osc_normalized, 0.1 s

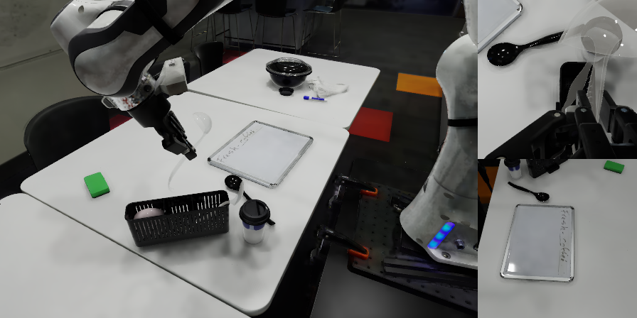R 545 120 269, -39 -32 -87, -60 80 -2, 15. Camera 205 582 655, 34 -73 -59, -91 -42 0

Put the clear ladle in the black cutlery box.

[0.000, 0.000, 0.000, -0.004, 0.002, -0.003, 1.00]
